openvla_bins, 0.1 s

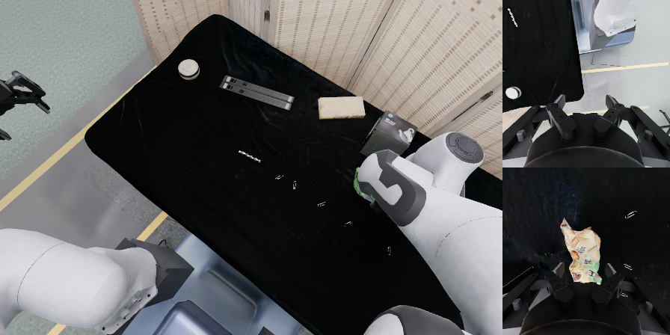R 384 79 791, 0 35 93, -64 71 -27, 85. L -485 -97 580, 0 36 93, -70 66 -26, 85. Camera 821, 0 -36 -93

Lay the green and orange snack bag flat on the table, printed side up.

128 129 130 128 128 128 255 128 128 128 128 128 128 255
